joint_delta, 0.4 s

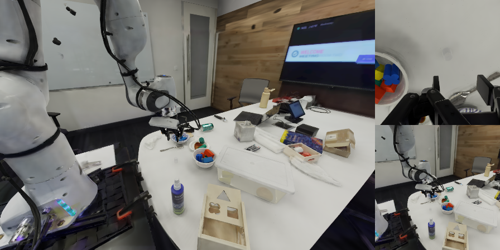R joints 6 18 10 -149 -5 173 -21, 438 153 188, 10 7 -99, -66 75 -1, 52. Camera 186 -431 590, 46 77 -44, 86 -51 -1

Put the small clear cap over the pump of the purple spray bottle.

R544697456591486615475500
